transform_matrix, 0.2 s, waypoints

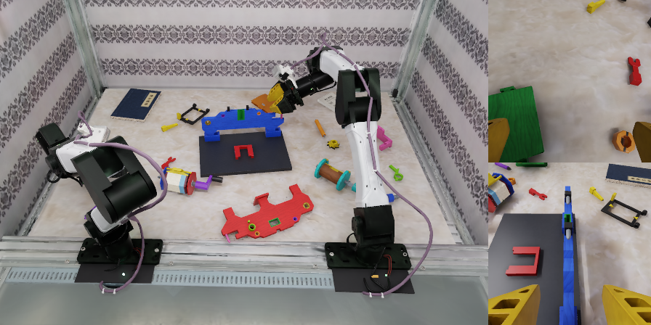R 455 -79 139, -10 87 -48, 99 12 1, 44. L 228 375 95, 76 -18 -63, -17 -98 8, 89. Camera -534 -14 820, 73 2 -69, 2 -100 0
right matrix: -0.064 0.993 -0.103 0.455 0.475 0.121 0.872 -0.079 0.878 0.007 -0.479 0.139; gripper: 0.044
left matrix: 0.630 -0.168 0.758 0.228 -0.043 -0.982 -0.183 0.375 0.775 0.082 -0.626 0.095; gripper: 0.089

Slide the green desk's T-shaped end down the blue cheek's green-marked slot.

right matrix: -0.062 0.993 -0.102 0.455 0.476 0.119 0.871 -0.079 0.877 0.005 -0.480 0.139
left matrix: 0.666 -0.020 0.746 0.223 0.013 -0.999 -0.039 0.401 0.746 0.036 -0.665 0.081; gripper: 0.090
